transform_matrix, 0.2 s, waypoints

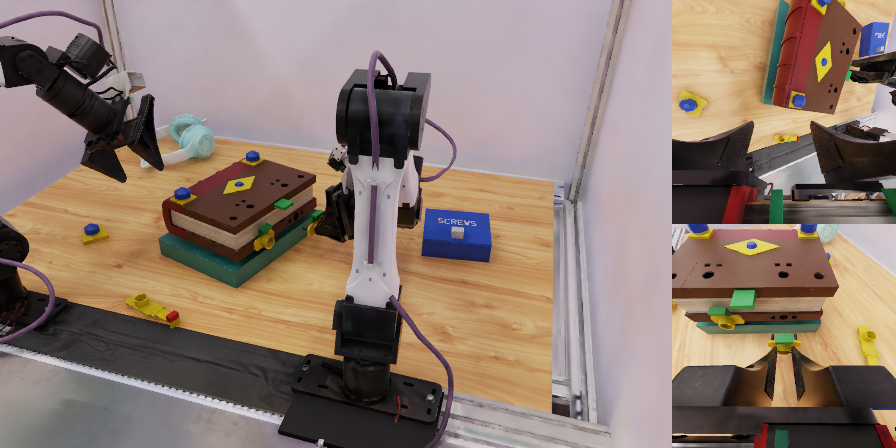R 311 -139 68, 30 92 -26, 95 -30 2, 22. L 212 160 184, 53 -37 -76, -6 -91 41, 89. Camera -556 -440 623, 81 26 -52, 30 -95 0
right matrix: 0.064 0.953 0.295 0.311 0.255 -0.302 0.919 -0.139 0.965 0.016 -0.263 0.068; gripper: 0.022
left matrix: 0.849 -0.056 0.526 0.212 0.171 -0.912 -0.374 0.160 0.500 0.407 -0.764 0.184; gripper: 0.089

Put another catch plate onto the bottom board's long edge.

right matrix: 0.056 0.959 0.279 0.315 0.238 -0.284 0.929 -0.127 0.970 0.014 -0.244 0.073; gripper: 0.000
left matrix: 0.848 -0.057 0.527 0.212 0.171 -0.911 -0.374 0.160 0.501 0.407 -0.763 0.184; gripper: 0.090
